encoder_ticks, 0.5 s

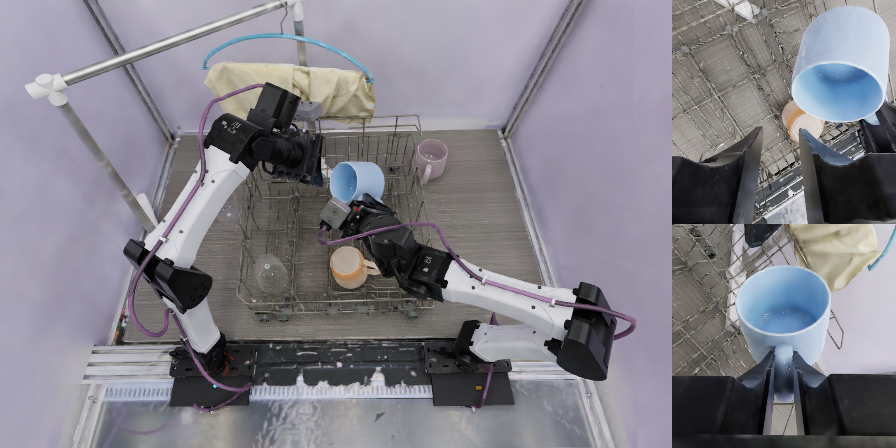R joints 59 66 48 6 36 -44, 282 -60 285, 91 38 -17, 37 -52 77, 16. L joints -34 103 122 -71 10 -15, 326 51 311, 41 -46 -79, -42 -86 28, 36. Camera -161 -8 953, 50 1 -87, -1 -100 -2
2725,2801,2597,2114,2463,1543,16,1667,3218,3434,1235,2156,1879,36

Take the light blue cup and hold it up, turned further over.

2725,2801,2597,2114,2463,1543,0,1691,3286,3422,1308,2285,1934,35
